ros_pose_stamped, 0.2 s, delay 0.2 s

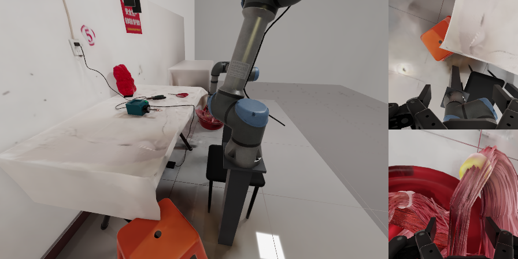R 238 -987 273, 41 7 -91, 90 13 42, 70. L 334 512 1215, 0 0 -100, 31 -95 0, 86. Camera 121 932 1159, 14 -84 -52, -99 -16 0
right_pose: {position: {x: 0.2380, y: -0.9875, z: 0.2729}, orientation: {x: 0.637, y: 0.741, z: 0.163, w: 0.137}}
right_gripper: {position: 0.0699}
left_pose: {position: {x: 0.3337, y: 0.5121, z: 1.2147}, orientation: {x: -0.987, y: -0.159, z: 0.001, w: 0.001}}
left_gripper: {position: 0.0865}

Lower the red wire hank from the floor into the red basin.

right_pose: {position: {x: 0.2429, y: -0.9861, z: 0.2615}, orientation: {x: 0.638, y: 0.740, z: 0.163, w: 0.137}}
right_gripper: {position: 0.0706}
left_gripper: {position: 0.0867}
